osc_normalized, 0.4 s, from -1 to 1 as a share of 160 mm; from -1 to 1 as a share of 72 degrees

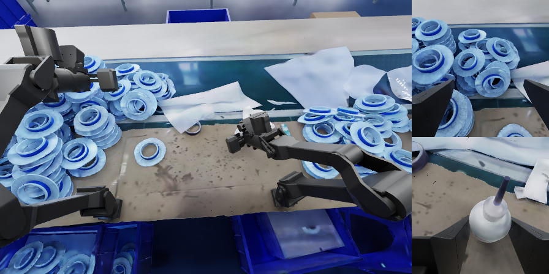R 267 -194 38, 64 27 -72, 39 -92 0, 39. L 353 301 283, 74 -2 -67, -3 -100 0, 86. Camera -98 -23 668, 50 -3 -87, -6 -100 0

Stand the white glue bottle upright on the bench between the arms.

[-0.005, 0.014, 0.055, 0.001, 0.002, -0.002, 0.27, 0.000, 0.000, 0.000, 0.000, 0.000, 0.000, -1.00]
